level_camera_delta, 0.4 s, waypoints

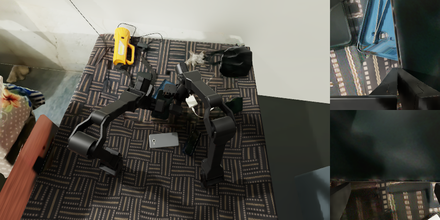R 66 809 504, -26 96 12, 25 -5 97, 85. L -46 809 494, 33 84 43, 92 -18 -36, 0. Camera 897, 2 87 50, 100 -2 0

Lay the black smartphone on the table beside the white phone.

R404516446496478504501 L419515426497480500500
